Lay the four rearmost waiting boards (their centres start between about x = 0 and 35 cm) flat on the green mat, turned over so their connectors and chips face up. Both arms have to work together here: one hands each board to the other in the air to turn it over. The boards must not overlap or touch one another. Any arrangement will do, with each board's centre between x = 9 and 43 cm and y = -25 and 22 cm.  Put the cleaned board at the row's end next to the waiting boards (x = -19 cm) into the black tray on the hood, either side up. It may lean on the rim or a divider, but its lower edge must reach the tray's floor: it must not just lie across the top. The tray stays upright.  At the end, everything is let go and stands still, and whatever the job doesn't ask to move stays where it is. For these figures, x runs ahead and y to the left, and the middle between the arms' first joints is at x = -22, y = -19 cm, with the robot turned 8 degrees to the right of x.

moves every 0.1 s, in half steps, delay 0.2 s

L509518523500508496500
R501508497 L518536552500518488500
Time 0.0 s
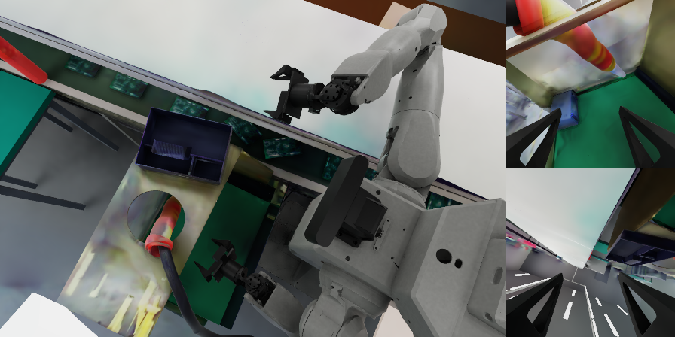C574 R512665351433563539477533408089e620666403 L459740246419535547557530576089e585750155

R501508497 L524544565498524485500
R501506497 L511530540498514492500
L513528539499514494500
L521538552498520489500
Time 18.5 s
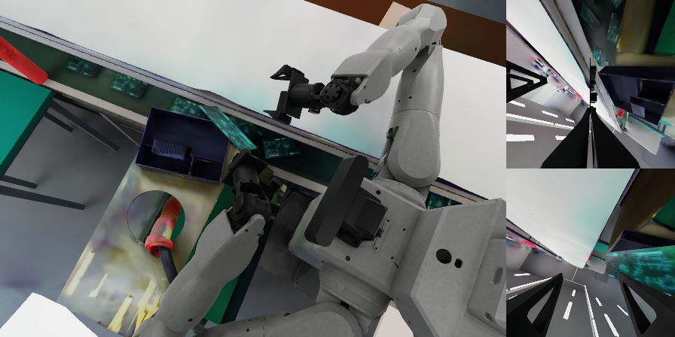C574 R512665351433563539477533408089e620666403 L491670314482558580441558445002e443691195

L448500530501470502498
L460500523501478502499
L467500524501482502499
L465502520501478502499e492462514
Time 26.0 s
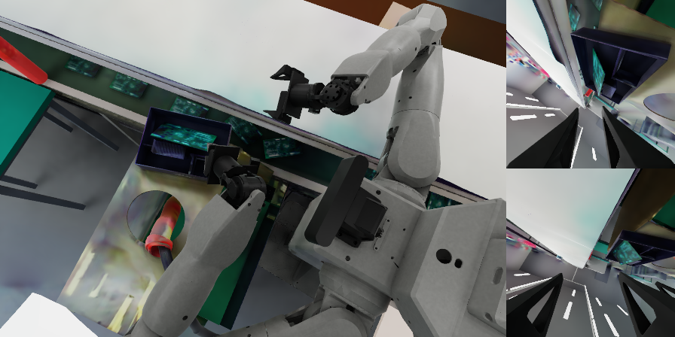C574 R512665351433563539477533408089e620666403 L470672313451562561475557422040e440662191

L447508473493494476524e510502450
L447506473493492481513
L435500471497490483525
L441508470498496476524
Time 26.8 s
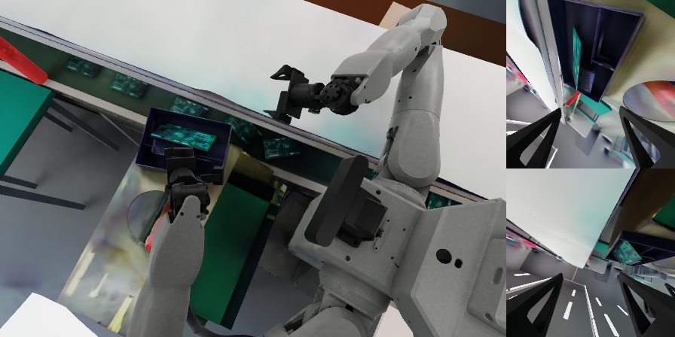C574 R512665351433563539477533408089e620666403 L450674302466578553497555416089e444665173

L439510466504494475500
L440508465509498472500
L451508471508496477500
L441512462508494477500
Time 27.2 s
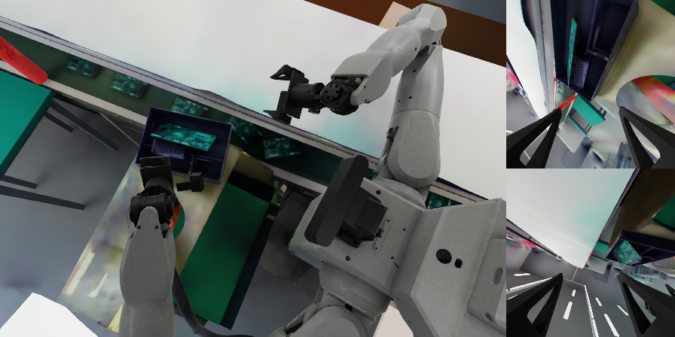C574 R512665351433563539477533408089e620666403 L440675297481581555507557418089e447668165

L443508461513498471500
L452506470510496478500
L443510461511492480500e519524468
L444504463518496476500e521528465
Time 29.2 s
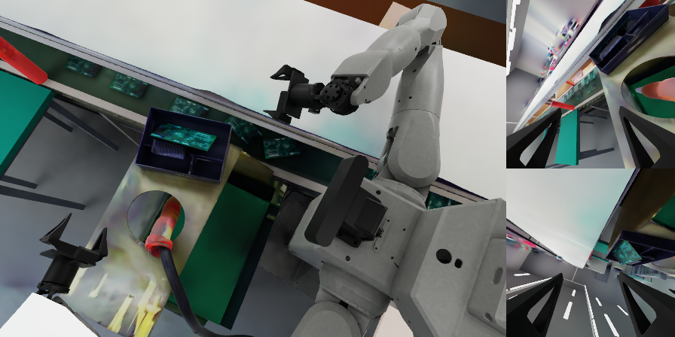C574 R512665351433563539477533408089e620666403 L396673266512534593559573466089e464679138

L467510466514490492500
L474502471512494493500
L482502478509496495500
L486502483507496496500
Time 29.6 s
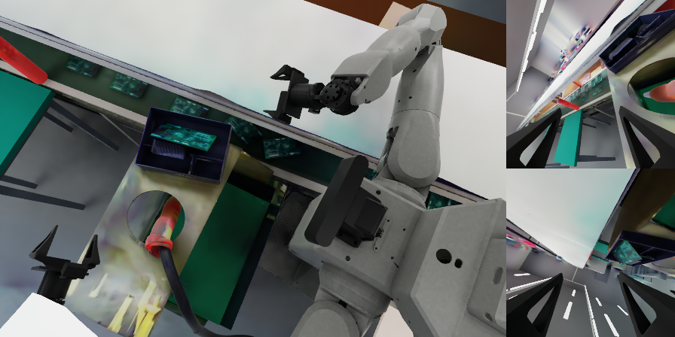C574 R512665351433563539477533408089e620666403 L391672260508522597565573478089e466680136

L487500485507496496500
L487500485507496496500
L488502486508496498500
L489502485506496499500
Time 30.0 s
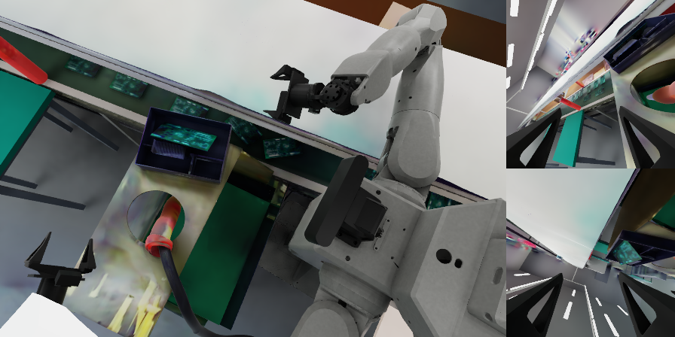C574 R512665351433563539477533408089e620666403 L388672257507517598567572483089e467680134

L490502487503498498500
L493502492
L496502498
hold
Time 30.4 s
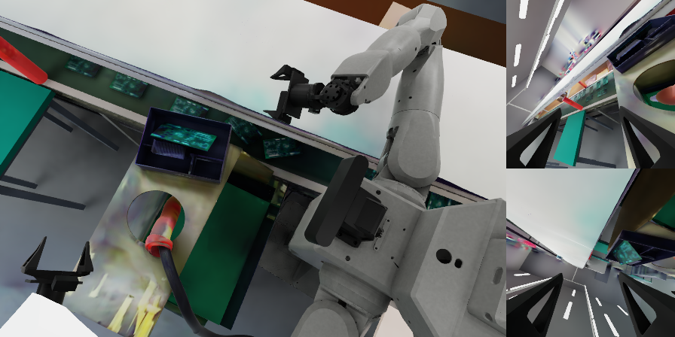C574 R512665351433563539477533408089e620666403 L386672255505513599568572487089e468680134

hold
Re500500500
R497500499e498500501
R495500499e494500501
R492500493498498501500e488502503
R489496493498496501500e483502503
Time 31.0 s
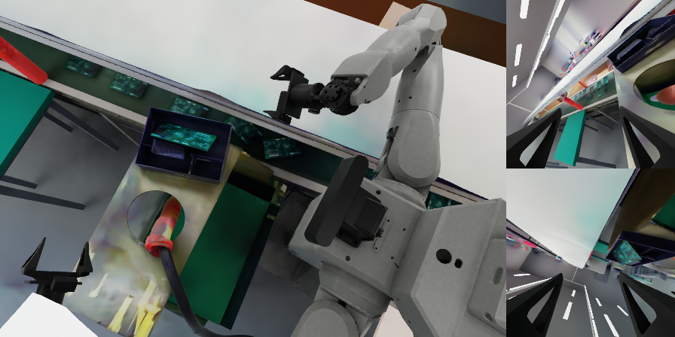C574 R512665350433563539477533408089e619666403 L386672255505513599569572487089e468680134

R483500491e479504503
R481502488497496499500e472504504
R479498484497494499500e470504504
R478500485496494500500e468504505
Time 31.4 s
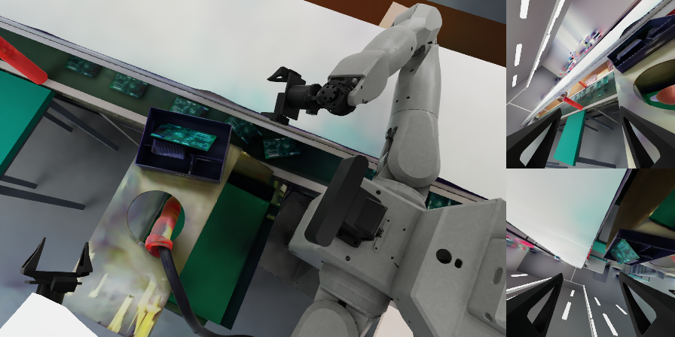C574 R509665349432563537479532407089e616666404 L386672255505513599569572487089e468680134

R474498483496494500500e464504505
R472500479496494500500e458504503
R471500478497494499500e454504504
R469500474496492498500e451506503
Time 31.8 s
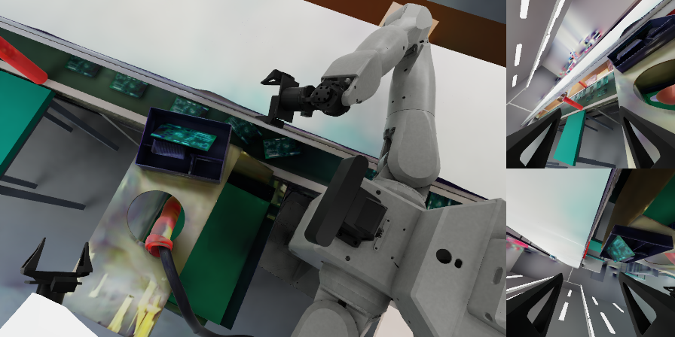C574 R505665346431564533483529406089e610667404 L386672255505513599569572487089e468680134

R468498472495492499500e450506501
R467498471496492500500e447506501
R465500467495492499500e444506500
R463502464495490499500e441506497
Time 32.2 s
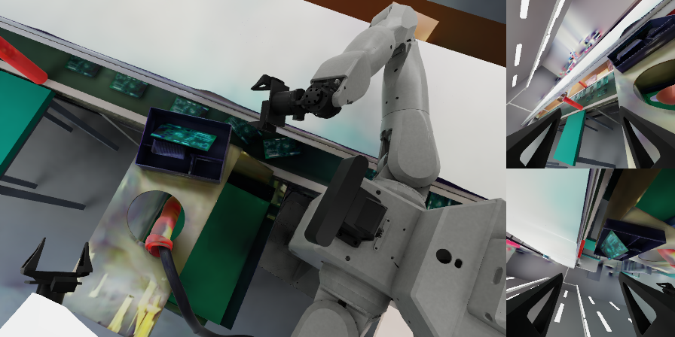C574 R499665341430565528487527404089e600668405 L386672255505513599569572487089e468680134

R462500462495490499500e438506497
R463500459495490499500e437506495
R461502456495490499500e433506492
R460502451495490499500e431506489
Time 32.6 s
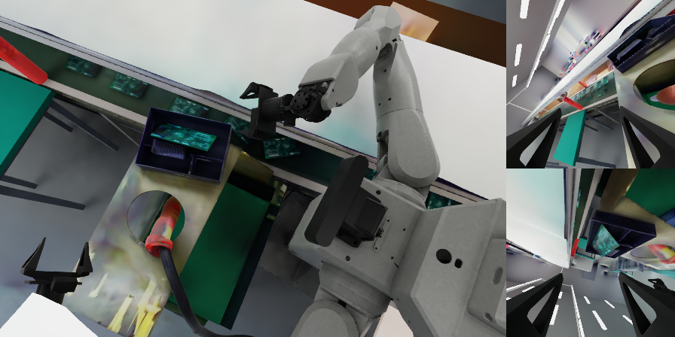C574 R492665334429567521493523403089e589669404 L386672255505513599569572487089e468680134

R461502449494488497500e430506487
R460500447494488497500e428506484
R461502444496488498500e429504481
R463504440496488498500e427504478
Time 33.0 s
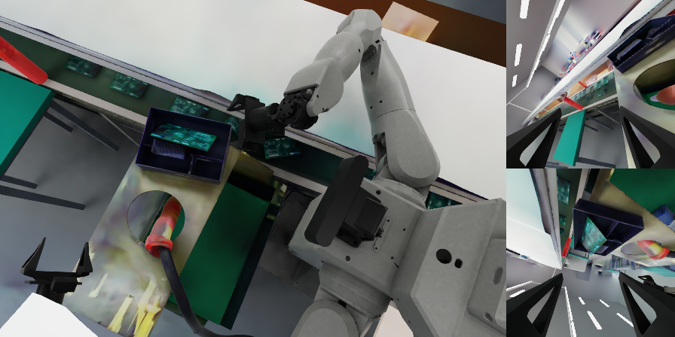C574 R484665325429569513500519402089e576671402 L386672255505513599569572487089e468680134

R464502438496488498500e428506475
R463500436494488497500e427504473
R465502435495488496500e427504470
R465502432496488498500e427504466
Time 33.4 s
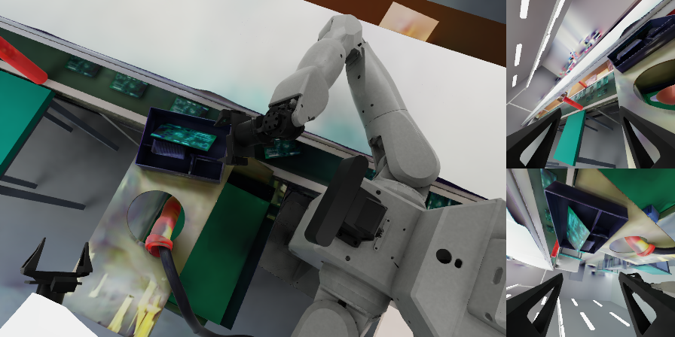C574 R477666314430571505509516402089e562672398 L386672255505513599569572487089e468680134

R468502429496488498500e428504463
R470504425495488496500e429504461
R472502424495488496500e429504458
R474502423495488496500e430502455
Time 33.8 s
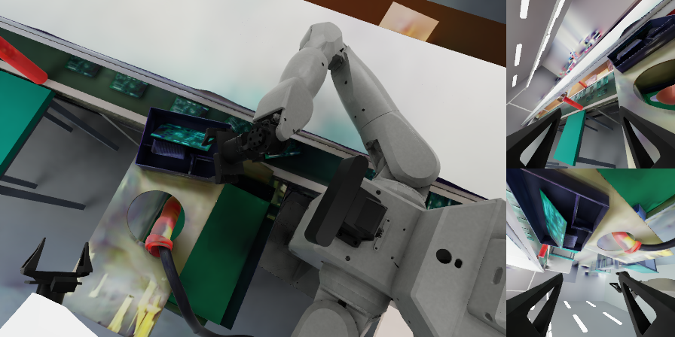C574 R471667301431573497517512402089e549673392 L386672255505513599569572487089e468680134

R477504421498488497500e433502453
R479504420498488497500e434502450
R482504418498488497500e436502449
R482502418498488497500e439502447
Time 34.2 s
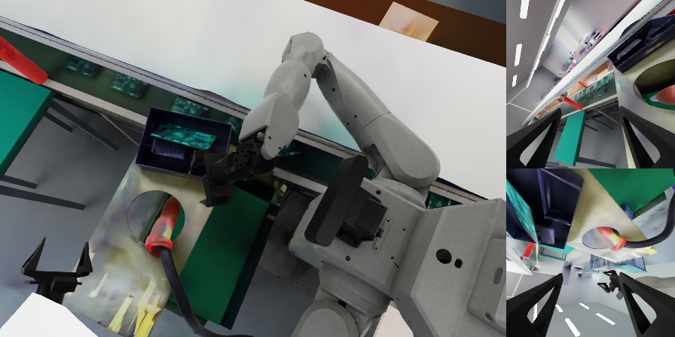C574 R466668286434575490525509404089e536674383 L386672255505513599569572487089e468680134

R486504416498488497500e441500446
R489504416498488497500e445500444
R493504416498488497500e446500443
R495504415498488497500e449500440
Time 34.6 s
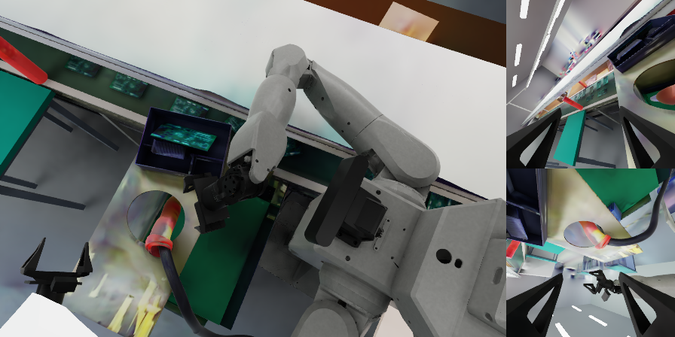C574 R463669270438576483533506406089e524675373 L386672255505513599569572487089e468680134

R497504416498488497500e450500439
R499504415500488496500e453500439
R502506416500488496500e457500437
R504506419500490496500e459500438
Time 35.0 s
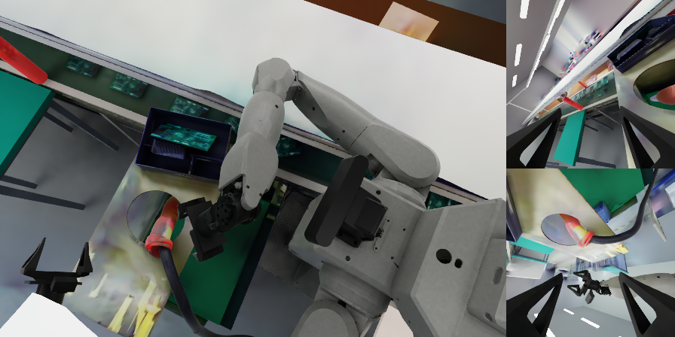C574 R462670254441578478540504409089e514675361 L386672255505513599569572487089e468680134

R508506422501490497500e463498440
R509506423501490497500e466498441
R511506424501490497500e470498441
R512504426499490498500e471498443
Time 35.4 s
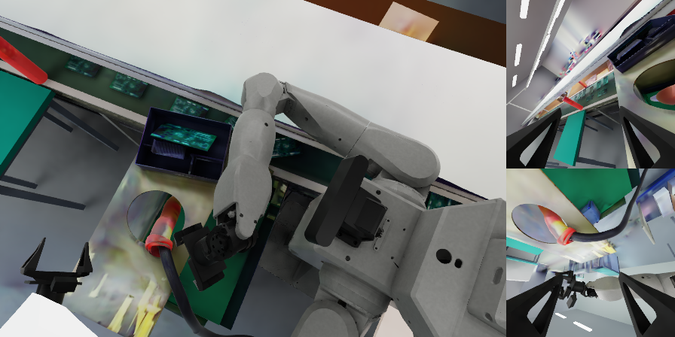C574 R463671239445579473547503412089e507675350 L386672255505513599569572487089e468680134

R512504428501490497500e474498443
R515504431501490497500e477498444
R516504433501492497500e480498445
R517506437501492497500e482498448
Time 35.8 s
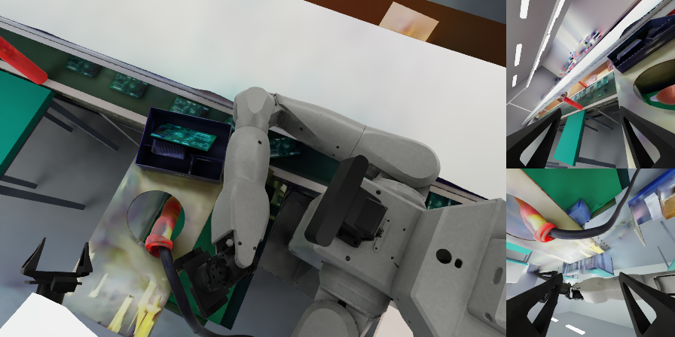C574 R465672225449580470552501415089e502675339 L386672255505513599569572487089e468680134

R519506441501492497500e483498450
R516506444502492499500e486498452
R517504449502494499500e488498456
R518504451502494499500e489498458
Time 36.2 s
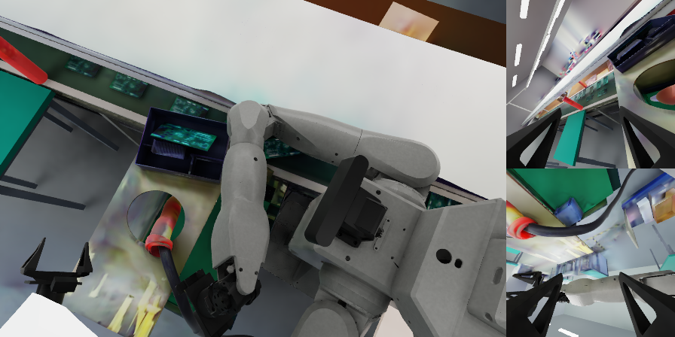C574 R468673213452581467557501418089e498675329 L386672255505513599569572487089e468680134

R516504456502494499500e491498461
R515504461502494499500e493498467
R514504464e495498471
R511504468500496500500e494498473
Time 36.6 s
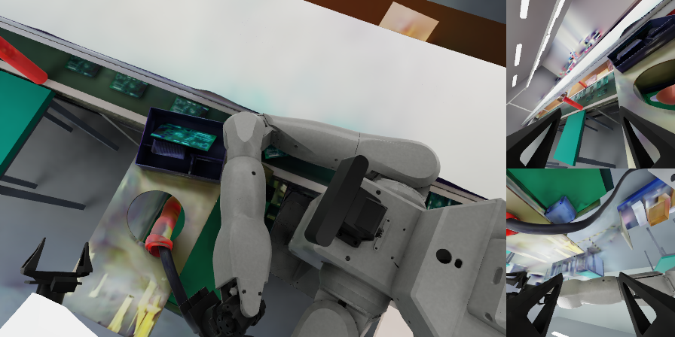C574 R472674204455582466561500420089e496675321 L386672255505513599569572487089e468680134

R512504472e496498477
R509502479502496499500e496498481
R506502483e498498485
R504502486e498498489
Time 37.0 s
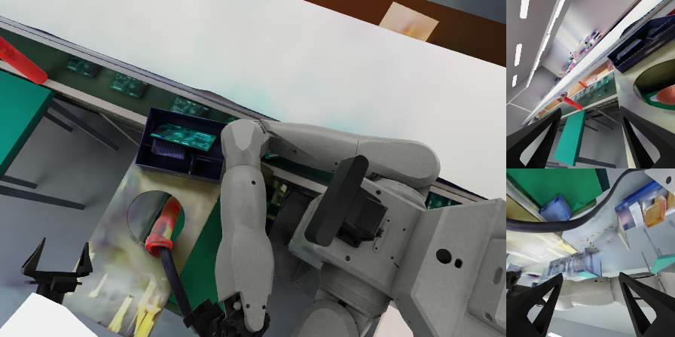C574 R474674198456582465562500422089e495675316 L386672255505513599569572487089e468680134

R503502494e499498494
Re499498498
hold
hold
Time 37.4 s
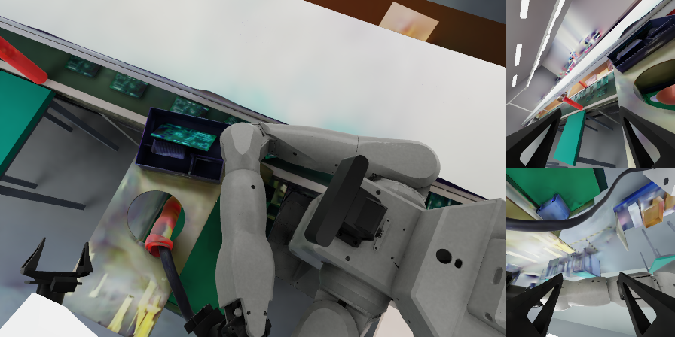C574 R475674196456583464563500422089e495675314 L386672255505513599569572487089e468680134

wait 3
R500504500e500504500
R499514498500502496500e502512499
R499528498498504489500e502522499
R498542497498504485500e502532496
R500558496498506480500e504542495
R500570493498508476500e508550493
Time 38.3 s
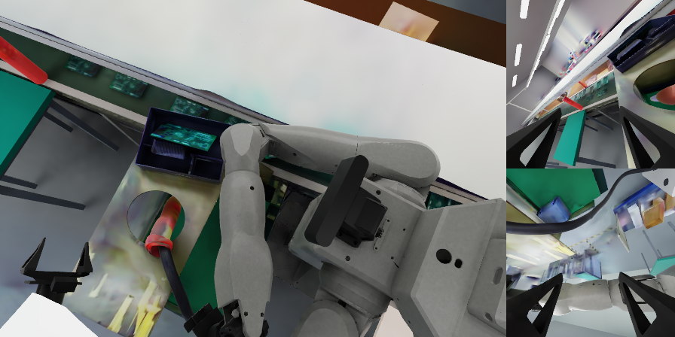C574 R474678196458584466562499421089e495677313 L386672255505513599569572487089e468680134

R504578491497508471500e508556491
R510584490498508469500e512564489
R514590488497510467500e515568487
R519596485499510466500e517570486
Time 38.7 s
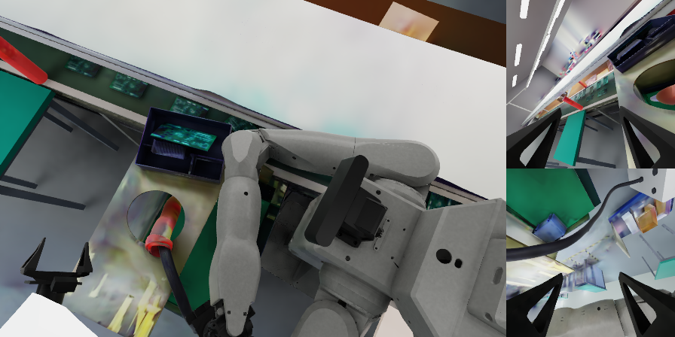C574 R474692195471590468556489418089e496686312 L386672255505513599569572487089e468680134

R525600483499510466500e520572483
R531600482499510466500e522572482
R537598481500510463500e526572480
R541596479500510463500e527570479
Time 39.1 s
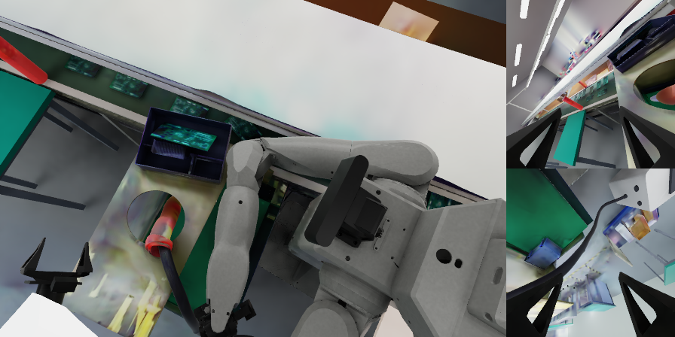C574 R477711193489595470546478414089e499699309 L386672255505513599569572487089e468680134

R544592477501510465500e529568478
R550588478502508467500e531564477
R551580477501508469500e531560477
R551572477502508471500e531556477
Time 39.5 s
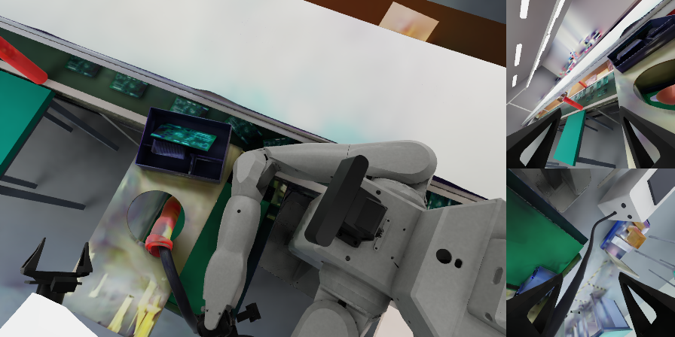C574 R485731190510595471533470411089e504712306 L386672255505513599569572487089e468680134

R550564478501506474500e529550478
R546556480500506477500e528544481
R543546482501506478500e525538483
R535536484501504481500e520530486
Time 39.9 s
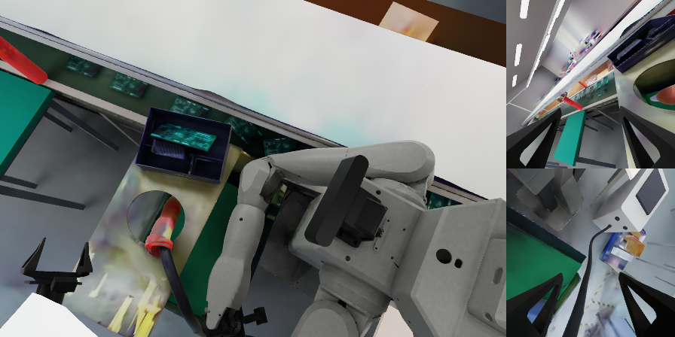C574 R494746186526593472523466409089e510722302 L386672255505513599569572487089e468680134

R527524487500502488500e515520489
R517514490499502494500e509514492
R508504493e504506495
R502500496
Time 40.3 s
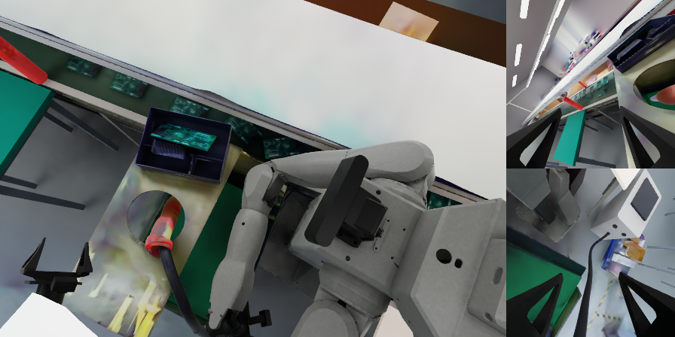C574 R500753184535590473517466408089e513727300 L386672255505513599569572487089e468680134

hold
hold
hold
hold
R527524498507506484500e507510496
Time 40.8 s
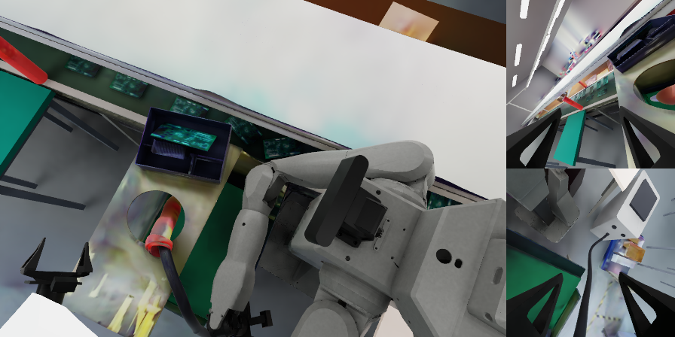C574 R500753184535589472517465408089e514728300 L386672255505513599569572487089e468680134

R587570498521518453500e521528492
R633604502534528432500e535542489
R615588503531522442500e533540490
R549536501514510473500e518520494
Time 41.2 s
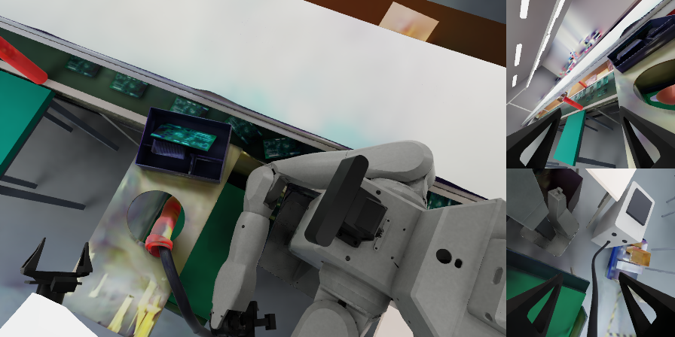C574 R511761183551583477501472404089e515730299 L386672255505513599569572487089e468680134

hold
R489492502
R497496502
hold
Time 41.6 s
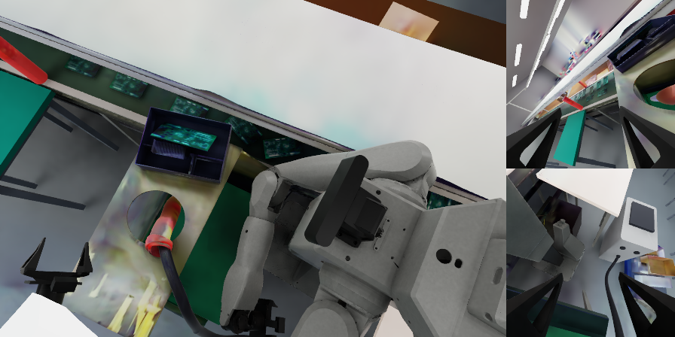C574 R523770184565573481489483402089e520735298 L386672255505513599569572487089e468680134

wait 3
R523516500508508486500e509510499
R573548502526522453500e533534497
R608570502540534430500e553554495
R599568503537528439500e554554497
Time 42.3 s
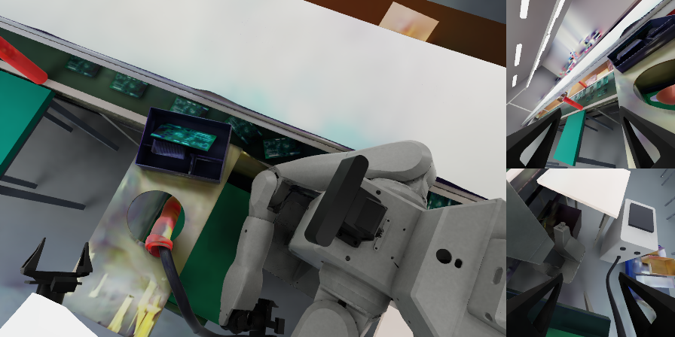C574 R525770184570569481484489402089e521736298 L386672255505513599569572487089e468680134

R547534501516512472500e530528499
R505504497501504495500
R490490494
R498496497
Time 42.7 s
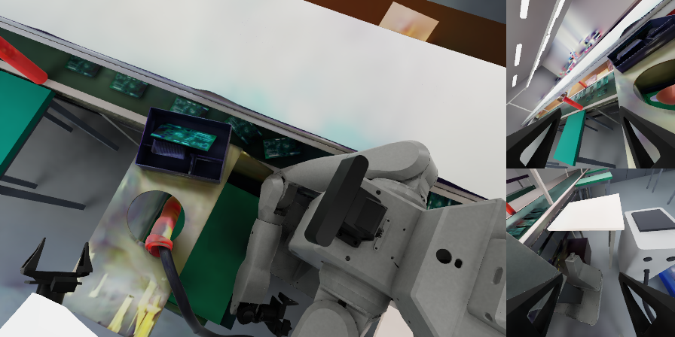C574 R541782185586547481471517406089e528743297 L386672255505513599569572487089e468680134

R499500498
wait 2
R501490495499502498500e504504500
R504458484493508492500e514514501
R503418473487516485500e531526505
R502386471481522479500e545538506
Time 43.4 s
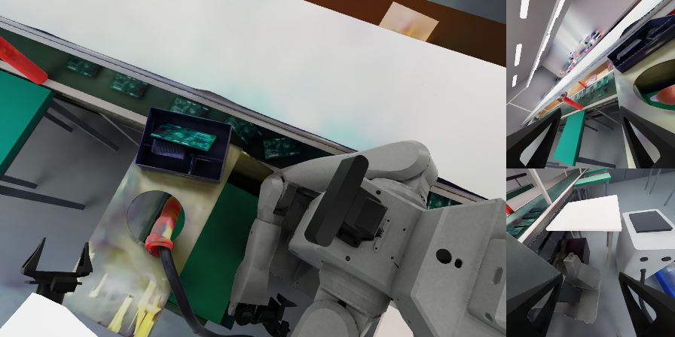C574 R540779184586547479469515406089e528744297 L386672255505513599569572487089e468680134

R497380483479524475500e558544508
R489382497479524475500e561546509
R484394509481524476500e558540508
R486420515486518480500e548532507
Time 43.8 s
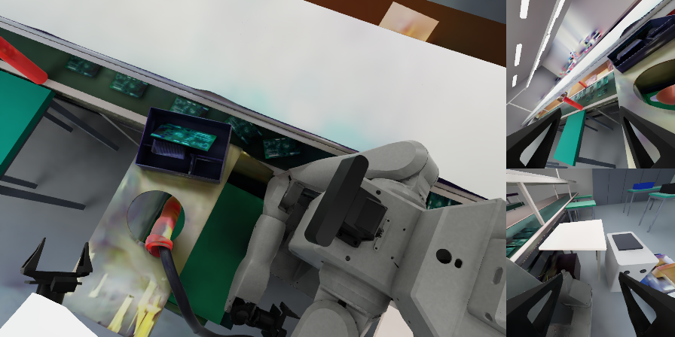C574 R538755178587531460457507410089e535749298 L386672255505513599569572487089e468680134

R492454514493510488500e533520504
R499484505497504495500e517510502
R504498502
hold
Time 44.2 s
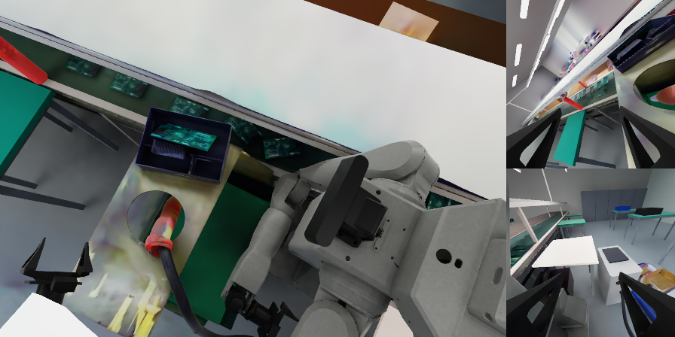C574 R534741180584518449447505415089e543755299 L386672255505513599569572487089e468680134

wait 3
R498496501e500500500
R489478504497504499500e502500499
R477454509491506501500e503502498
R464430514485510502500e502502496
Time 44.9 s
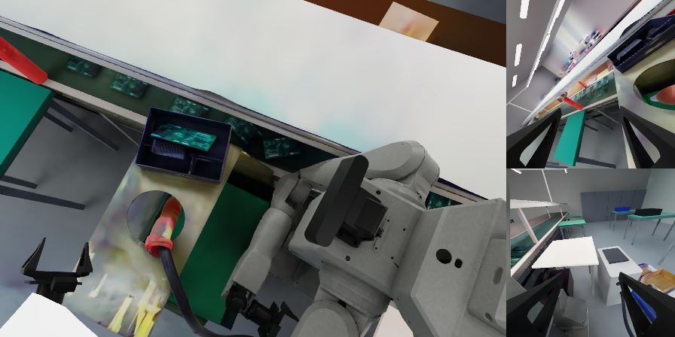C574 R534740181584517448447504415089e544755299 L386672255505513599569572487089e468680134

R458412520482512501500e504502495
R454396532479516500500e506504494
R447384544476518502500e509504495
R445378557474520503500e509504495
